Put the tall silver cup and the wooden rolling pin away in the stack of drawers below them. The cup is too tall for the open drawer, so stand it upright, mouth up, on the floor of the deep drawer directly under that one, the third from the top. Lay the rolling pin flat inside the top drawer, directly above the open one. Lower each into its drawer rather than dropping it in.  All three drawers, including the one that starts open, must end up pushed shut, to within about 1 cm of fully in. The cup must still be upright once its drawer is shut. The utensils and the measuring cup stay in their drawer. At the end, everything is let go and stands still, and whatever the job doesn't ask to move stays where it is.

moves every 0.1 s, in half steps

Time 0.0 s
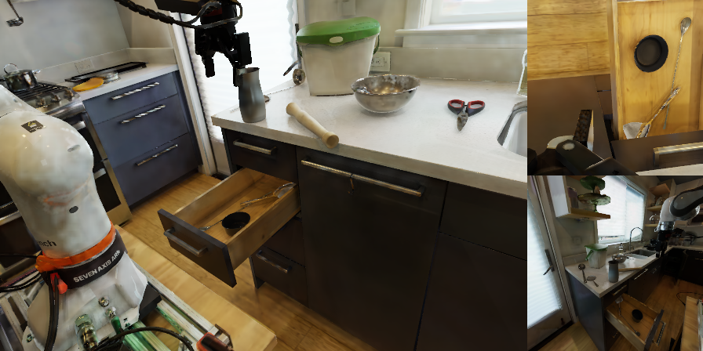C530 R472543424487599505428487569089e394459339

R484514503498492498495
R468528507498484498495
R446544510496474496487
R434554514496466492491
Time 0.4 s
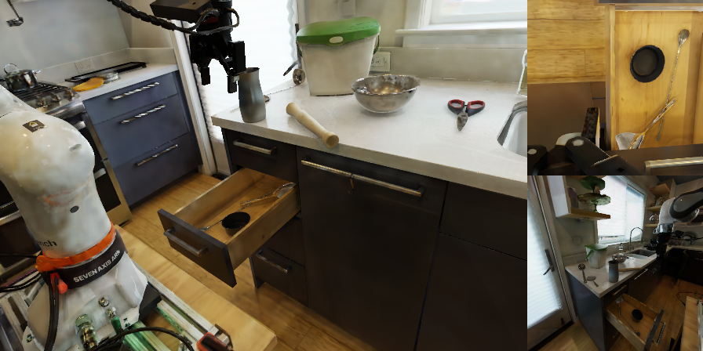C530 R467547425486599502424488564078e394459339

R438552512498466490493
R436554510498464488491
R436554506500462488491
R440548504500464488493
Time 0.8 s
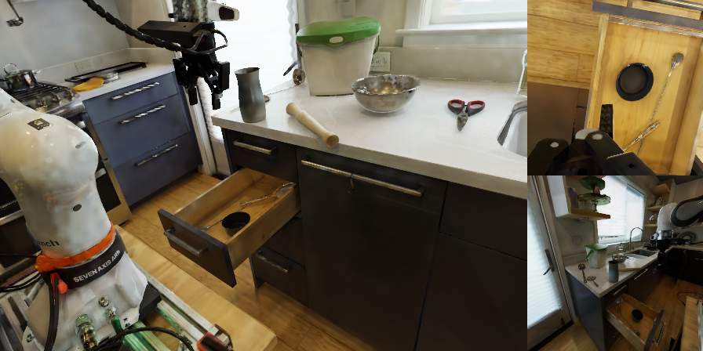C530 R457556428488599497414491550065e393460337

R438550504500462488492
R436552506500460488492
R442548506500464488494
R440550506498462488491
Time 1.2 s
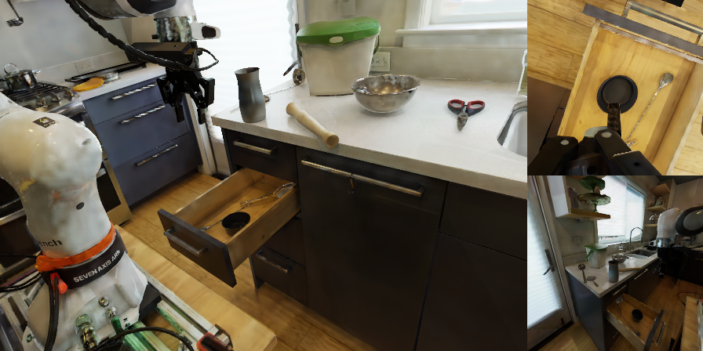C530 R447564429492599494406494534055e393460335

R440552508498460488491
R446546508500462488493
R444550508500462488491
R442552510500460488491
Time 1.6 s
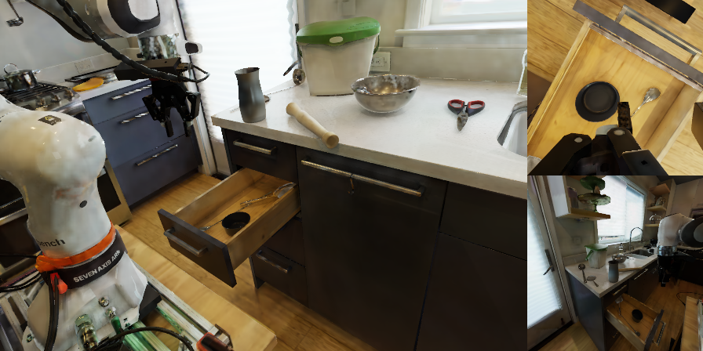C530 R437572431497600491401498517042e394460335

R448548510498464490494
R444552512498462490492
R442556514498460490491
R448554514498462492493
